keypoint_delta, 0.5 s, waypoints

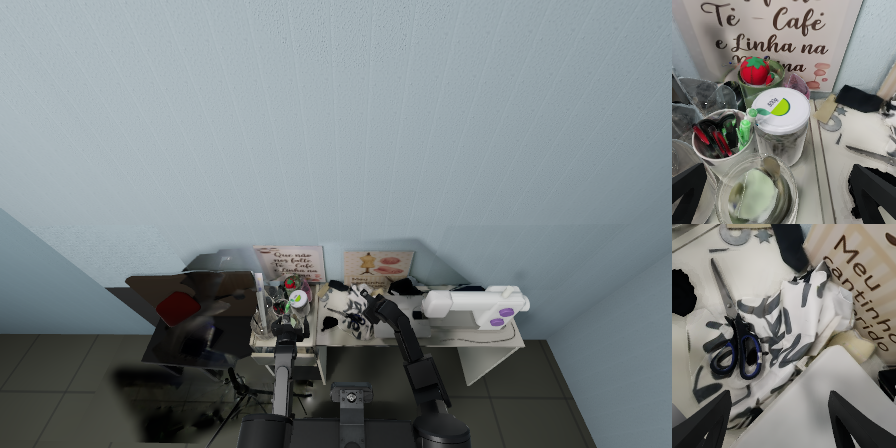R 108 1151 542, -31 82 48, 69 -15 71, 67. L -215 1124 487, 1 38 93, 100 -2 -1, 99. Camera 1292, -3 74 67, 100 3 0

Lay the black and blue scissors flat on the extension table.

R431506565536520426480538436
